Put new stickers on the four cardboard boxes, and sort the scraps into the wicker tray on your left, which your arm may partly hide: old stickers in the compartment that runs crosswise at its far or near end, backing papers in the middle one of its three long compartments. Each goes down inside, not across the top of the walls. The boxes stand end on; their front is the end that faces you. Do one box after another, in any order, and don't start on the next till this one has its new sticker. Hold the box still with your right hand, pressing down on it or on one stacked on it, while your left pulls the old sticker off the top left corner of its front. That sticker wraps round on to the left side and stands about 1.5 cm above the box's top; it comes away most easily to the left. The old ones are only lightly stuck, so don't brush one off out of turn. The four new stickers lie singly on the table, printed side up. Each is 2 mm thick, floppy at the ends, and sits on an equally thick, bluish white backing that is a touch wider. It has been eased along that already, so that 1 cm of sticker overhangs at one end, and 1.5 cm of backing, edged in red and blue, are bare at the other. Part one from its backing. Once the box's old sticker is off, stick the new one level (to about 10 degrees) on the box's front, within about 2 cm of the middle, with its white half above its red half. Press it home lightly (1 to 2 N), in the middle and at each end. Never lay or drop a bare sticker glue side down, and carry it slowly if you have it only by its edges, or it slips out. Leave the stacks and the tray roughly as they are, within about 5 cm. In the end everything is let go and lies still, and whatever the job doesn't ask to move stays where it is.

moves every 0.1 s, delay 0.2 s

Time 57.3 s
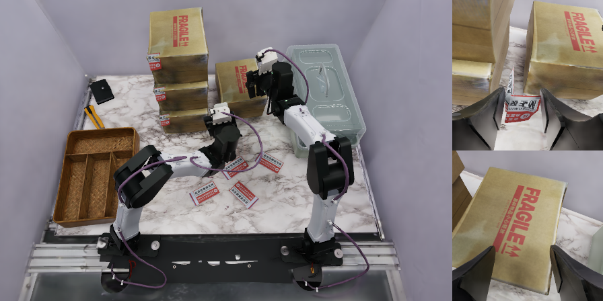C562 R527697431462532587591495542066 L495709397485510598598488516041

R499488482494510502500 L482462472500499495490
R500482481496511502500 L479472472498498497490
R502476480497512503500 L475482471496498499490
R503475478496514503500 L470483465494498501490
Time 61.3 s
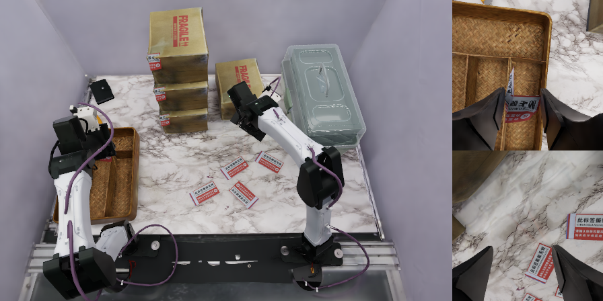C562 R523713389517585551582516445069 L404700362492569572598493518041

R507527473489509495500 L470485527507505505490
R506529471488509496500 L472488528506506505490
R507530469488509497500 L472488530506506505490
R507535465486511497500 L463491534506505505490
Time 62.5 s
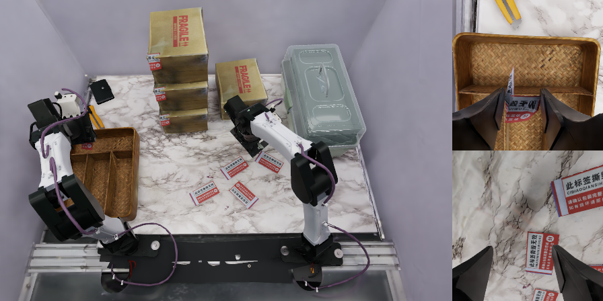C562 R522728379522593530563510423069 L380710378496575566599494513041

R509519475490502494500 L484484518507503505490
R509518476491501494500 L485485516506503504490
R510518476491501494500 L485485515506502504490
R510517476491501494500 L485485516506502504490
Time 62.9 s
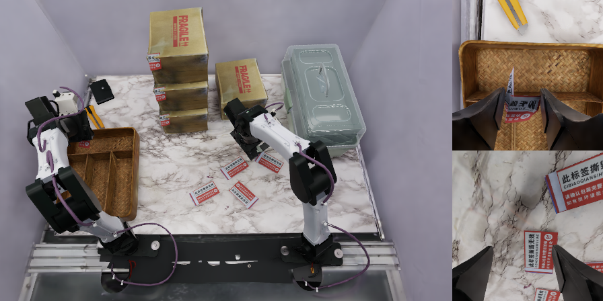C562 R522730377521594527559509420069 L377711381496575566599495512041

R510517476491501494500 L486486514506502504490
R510515478492500494500 L489485512506502504490
R510514479492499493500 L490483511506502504490
R510513479493499493500 L492482510507502504490
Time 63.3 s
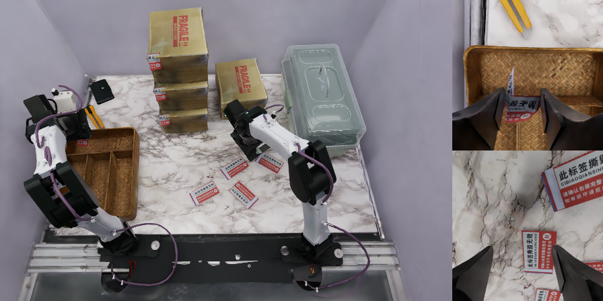C562 R522732376521595525558508419069 L375712383496576565599495512041

R510512480493499493500 L492482510507502504490
R510512480493499493500 L492483510507502504490
R510510483494499494500 L492483510506502504490
R508506488496499495500 L493484509506501503490
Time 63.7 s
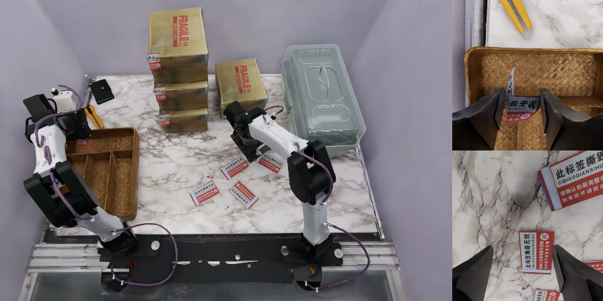C562 R522733374522595522558505419069 L375712383496575565599496511041

R507503494498500496500 L495488507505501502490
R504500498 L498495503
R503500501
R502500502
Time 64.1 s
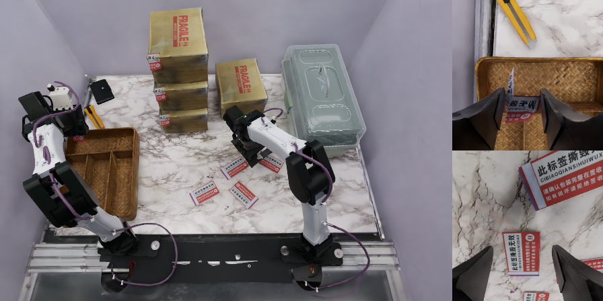C562 R524735371525595518559500419069 L373708385495572570599498510041

R501499502
R501499502
hold
hold
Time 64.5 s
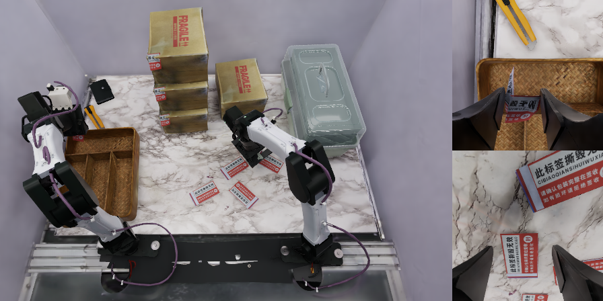C562 R524735371527595519559499419069 L373708386495571570599498510041

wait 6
R498503501 L501506499
R497506502500500501500 L501511499
R496512502499500502500 L501521499
R495516503 L501528499
R494517502 L500526500
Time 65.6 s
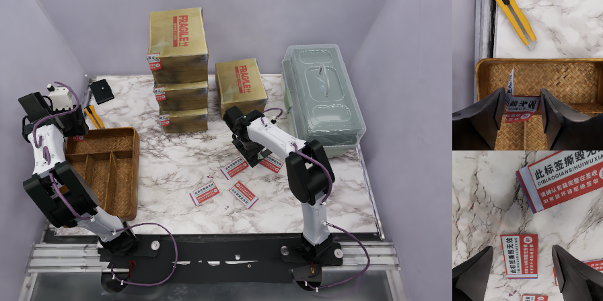C562 R525736371527594518559499419069 L373710385495572570599498510041

R495515502 L499523502
R495511501 L498519504
R495509501500499503500 L498520504
R496508500 L499520503
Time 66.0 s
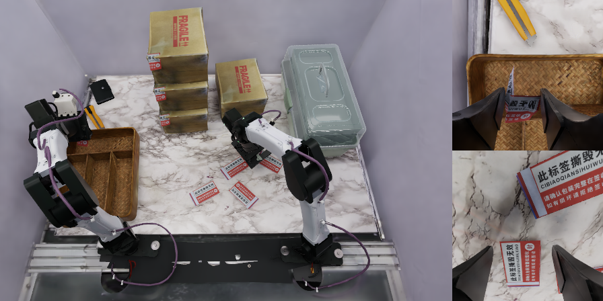C562 R524739372528594518559498419069 L373716385495571570600498510040

R496508500 L499520502
R496507500 L500517501
R496508500 L500517501498500500514
R496511499 L500518500498500500514
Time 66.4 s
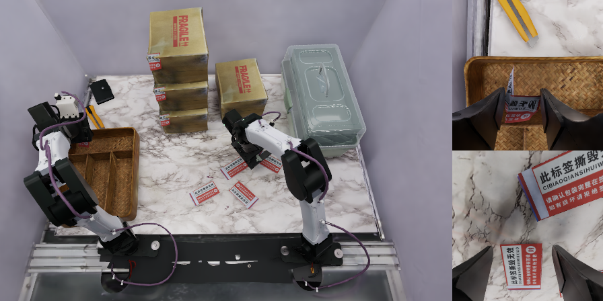C562 R524741372527594519559499419069 L373719385494571571600498510040

R497510499 L501517500498500499512
R497509499 L501516499
R496508499 L501513500
R497507499 L501511500
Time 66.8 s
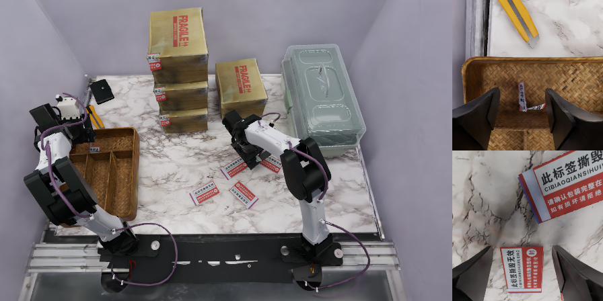C562 R524742372527594519559499419069 L373720385494571571600498510053

R497506499 L501511499
R497505499 L501512499
R497505499 L502511498
R497504499 L501507499
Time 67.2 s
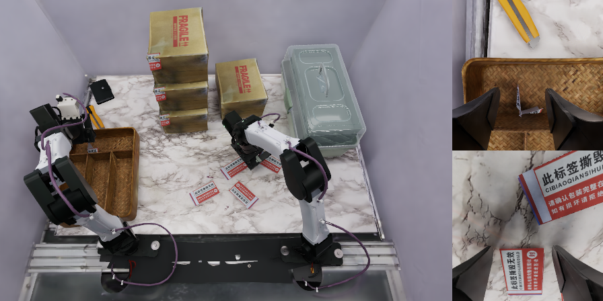C562 R524743372527594519559500419069 L373721386494571571600498510053

R497505499 L501502500
R497504499
R497503498
R498501499
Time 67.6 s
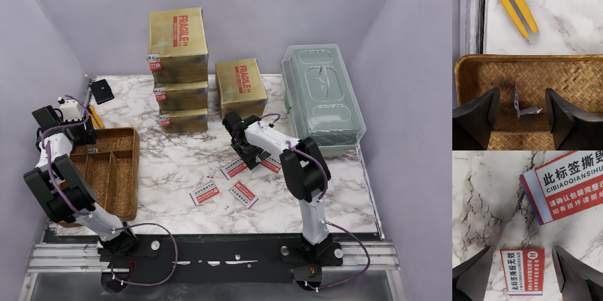C562 R523743372526595519559500419069 L373724385495572569599497510053

R498501498
R499501498
R499501498
R500501498
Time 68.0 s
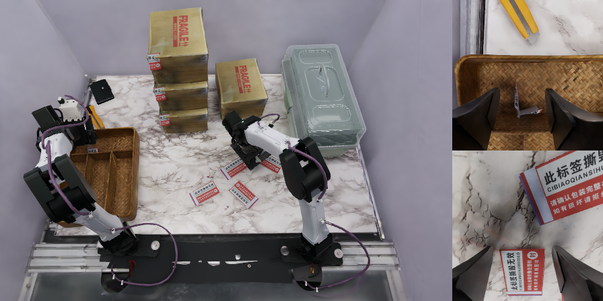C562 R523744372526595519559500419069 L373723385495572569599497510053

R499501498
R499501498
R499501498
R499501498
R499501498
R500501498499501501476 L500491500
R500501498499501501476 L500482500
R500501499499501500483 L513475497502502500500
R500501499499500500494 L525468494504504499500
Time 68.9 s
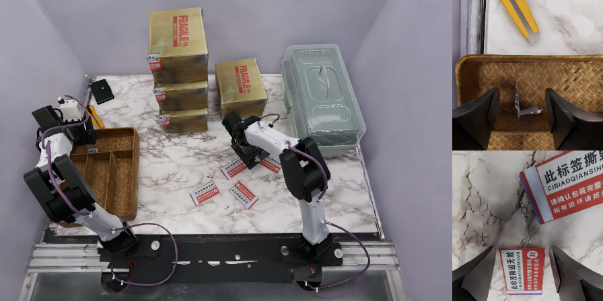C562 R523744371525595518559500419052 L373723385495572569599497510053

R500501499500500500494 L526472492504504499500
R500500500500500500494 L536478489505506497500
R500500500500500500504 L543491486504507495500
L551500483503508492500
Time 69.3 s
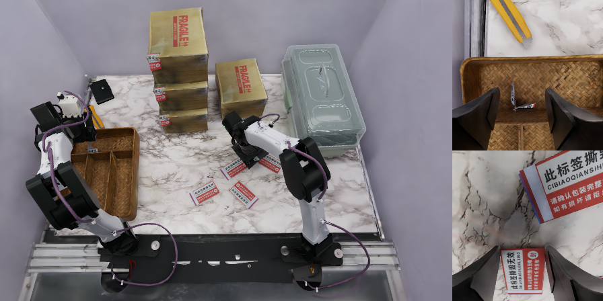C562 R523744371525595518559500419052 L377714385495568573600501507053

R500494499 L555496486505509492500
R500489500 L554490489507510493500
R499484500 L551488491508509494500
R499477501 L551489491509509493500
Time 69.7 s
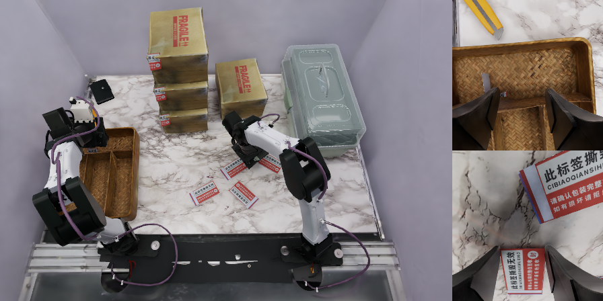C562 R523744371525595518559500419052 L391715379503567574600496499053

R499470502 L551491490508509493500
R499464506503500501500 L551492489508509493500
R496462509506499503500 L551490490508509493500
R495462510509497506500 L550490490508509493500
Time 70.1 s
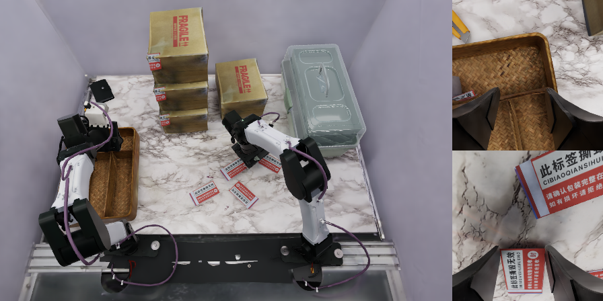C562 R522741371525596516559498420052 L406713376512562578599494489053

R492459511512495508500 L549491490507508493500
R489454515515494511500 L548492489507507493500
R487455517517493512500 L547493489506507493500
R486459518517492513500 L544494489506505494500
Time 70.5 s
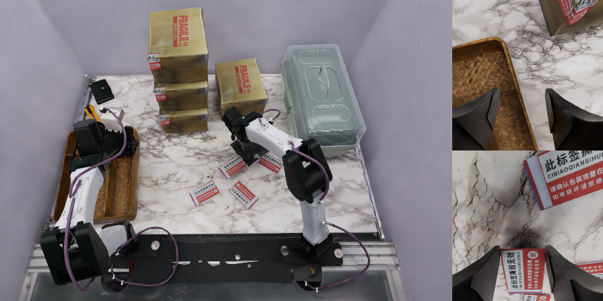C562 R521736371520596519561503421052 L421710373524555580597490477053

R485463518517492513500 L542493490506505494500
R484463518518492514500 L542494490506504495500
R484461520519492514500 L541493491506504495500
R484458522519492515500 L541493491507504495500
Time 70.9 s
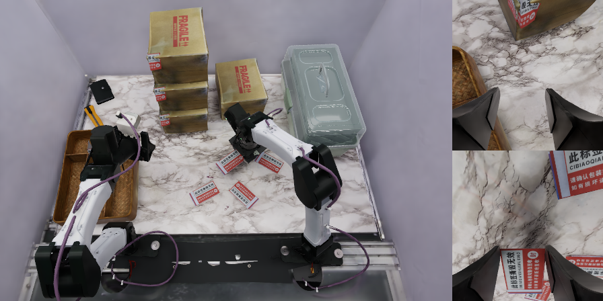C562 R517731374508595529565517426052 L436708369534549580594488467053

R484456524520492515500 L540493492507503494500
R484456524520493515500 L539493492507503494500
R485456523520493515500 L539492493507503494500
R485455523521493515500 L539491493507503494500
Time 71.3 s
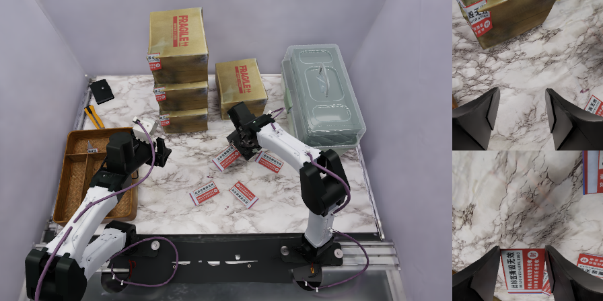C562 R513726376494592539567533434052 L451707365544543579589487457053

R485454524521493515500 L539491493507502494500
R485453524521493515500 L537491494507502495500
R486453523520494514500 L533492496506501495500
R488455521519494513500 L526494498505500495500
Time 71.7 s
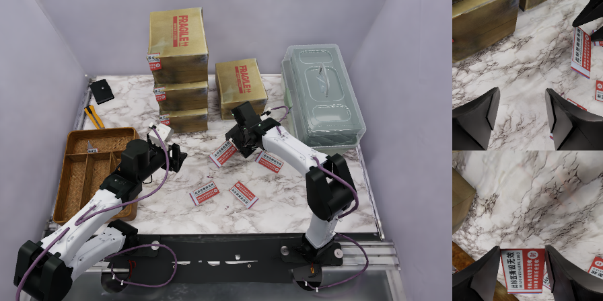C562 R509721379481586547567547442052 L466705361553536577585487448053

R490457519517495512500 L521495500504499496500
R492459517516496511500 L517496500504499496500
R494462515515498509500 L511497501503498497500
R495463514514498508500 L509497501503498497500
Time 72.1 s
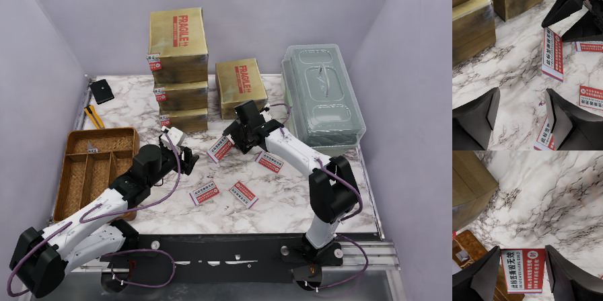C562 R506718382471580552565556449052 L474703359556532576582488445053

R496463514514499507500 L507498501502499497500
R496463514513499507500 L508499500502499497500
R497463513513499507500 L509500499
R498464513513499507500 L509500498501500497500
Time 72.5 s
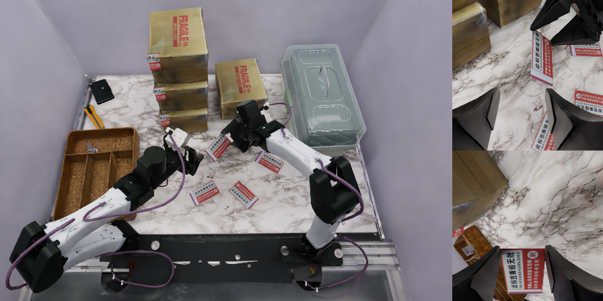C562 R504717383468578554564560452052 L477702359557529577582488444053

R498463513513499506500 L509500498
R499464512513499506500 L506500500
R499464512512500505500 L504500500
R500465511512500505500 L502500501
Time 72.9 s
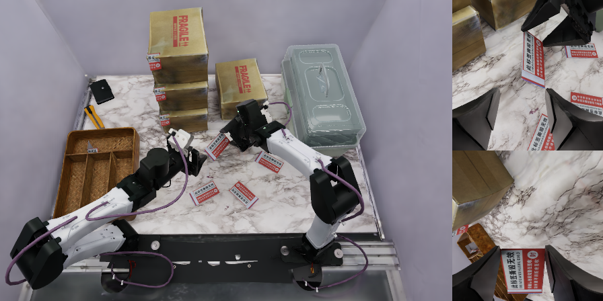C562 R504716384465576555563562454052 L479702359558528576581488443053

R501466511511500505500
R501466511511500505500
R501467510511501504500
R501470509510501504500
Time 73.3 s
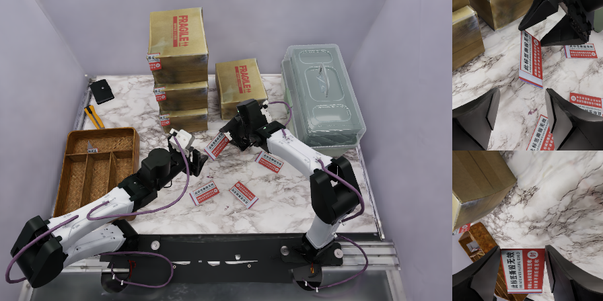C562 R503715384464575556562564455052 L480702359558528577581488443053

R500479507507501503500
R500492505504501501500
R501502503 L500502499
R501505502 L500503499
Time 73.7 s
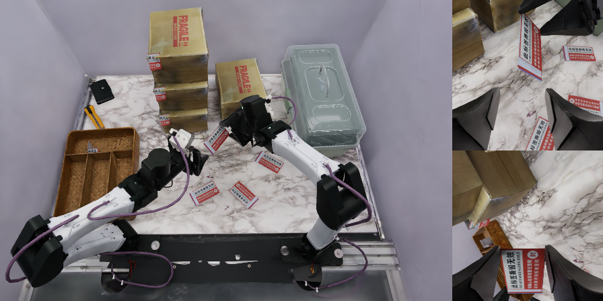C562 R503706386460567563559571461052 L480702359558526577582486444053

R501506501 L500502499
R501506501
R501506501
R500506500
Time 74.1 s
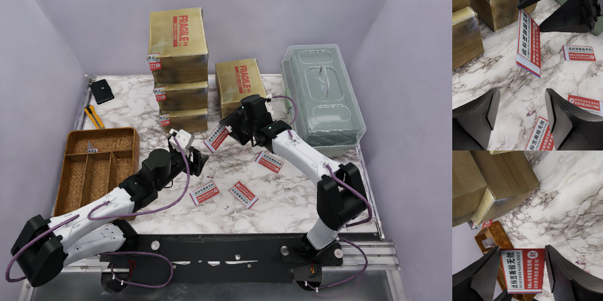C562 R503706387461567563559571462052 L480702359558527577582486444053

R500505500
R500505500
R500505500
R499505499
